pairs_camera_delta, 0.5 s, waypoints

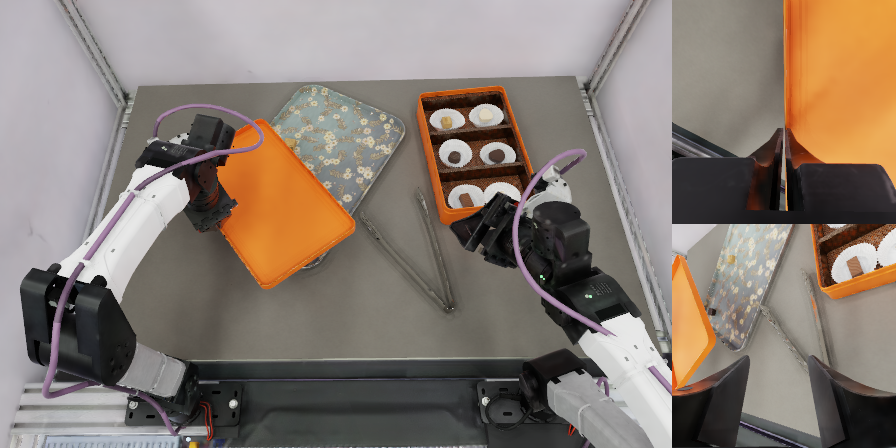R 226 10 853, -31 -48 82, 83 28 48, 59. L -218 -3 919, -20 17 97, 80 -54 26, 2. Camera 951, -4 -49 -87

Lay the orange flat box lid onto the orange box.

R: position x=-112 y=+49 z=-21 rotation rx=+5.0 ry=-21.7 rz=+25.6 grip=-1 | L: position x=+162 y=-93 z=+16 rotation rx=-0.1 ry=+6.0 rz=+14.4 grip=-2
